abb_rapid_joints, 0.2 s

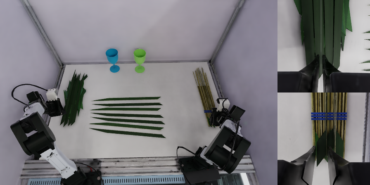R joints -48 73 27 -8 -27 -32, 224 -468 49, 69 -10 -72, -12 -99 2, 20. L joints 26 113 74 -31 30 24, 394 419 55, 50 -32 -80, -14 -95 28, 2. Camera -132 26 985, 54 -7 -84, -14 -99 -1
T_ROB_R: MoveAbsJ [-47.7,72.7,27.3,-8.0,-26.7,-31.9], vmax, fine, tool0;
T_ROB_R: g_MoveTo 20.5;
T_ROB_L: MoveAbsJ [25.6,112.7,74.4,-30.9,30.0,24.1], vmax, fine, tool0;
T_ROB_L: g_MoveTo 2.2;

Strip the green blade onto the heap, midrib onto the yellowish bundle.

T_ROB_R: MoveAbsJ [-47.3,74.8,27.2,-8.1,-26.2,-31.8], vmax, fine, tool0;
T_ROB_R: g_MoveTo 33.2;
T_ROB_L: MoveAbsJ [25.5,113.8,73.9,-30.4,29.8,23.6], vmax, fine, tool0;
T_ROB_L: g_MoveTo 17.1;
